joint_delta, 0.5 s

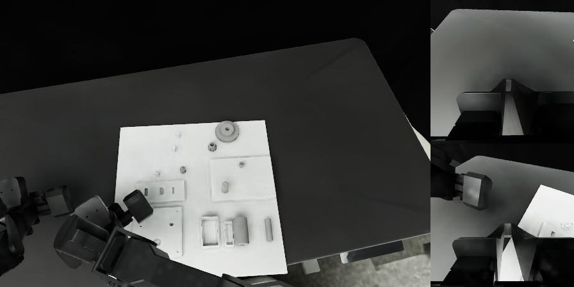R joints 56 134 98 -8 23 22, 388 209 55, 69 33 -65, 42 -91 -1, 9. L joints 17 114 59 10 10 10, 472 361 25, 71 4 -70, 5 -100 0, 7. Camera 154 7 758, 44 -10 -89, -21 -98 0

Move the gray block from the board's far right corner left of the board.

R513556528533501495493 L500500500500500500493
